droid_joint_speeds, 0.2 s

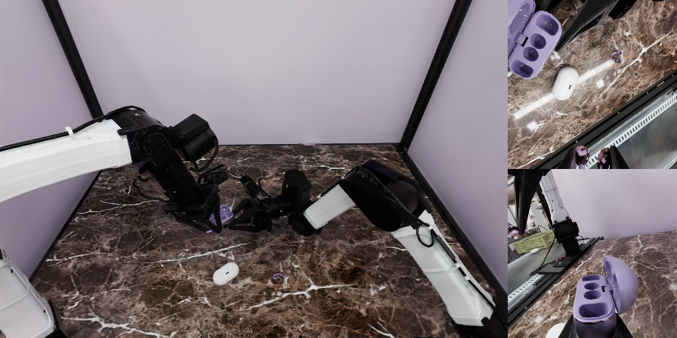R joints 47 145 82 70 -73 23, 278 74 97, -42 90 4, 86 42 -28, 27. L joints -49 94 87 -69 18 -29, 191 103 187, -9 -39 -92, -36 -85 40, 28. Camera -179 13 651, 77 0 -64, 0 -100 -1

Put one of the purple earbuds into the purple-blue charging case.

[-0.01, 0.02, -0.02, 0.03, -0.01, 0.00, 1.00, 0.01, 0.24, 0.32, -0.14, -0.24, -0.65, 0.75]
